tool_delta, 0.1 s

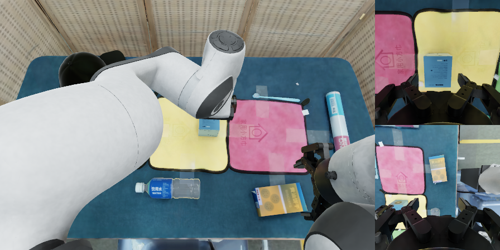R 227 443 42, 0 100 0, -4 0 -100, 85. L 71 643 301, 0 100 0, -100 0 5, 85. Camera 746, -1 93 38, 100 1 0

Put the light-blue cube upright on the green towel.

L497498509500500500499
